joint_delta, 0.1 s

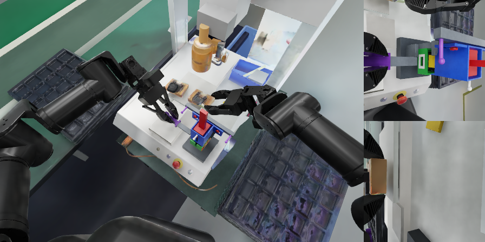R joints 97 -143 -87 -81 117 -23 -30, 566 -12 81, 21 74 -64, -96 27 0, 54. L joints 122 136 122 -83 23 6 -85, 450 105 95, -29 -70 -65, -92 39 0, 16. Camera 160 -9 711, 42 12 -90, 26 -96 0

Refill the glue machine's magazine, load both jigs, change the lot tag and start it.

R497513504490500505498486 L500500500500500500500484
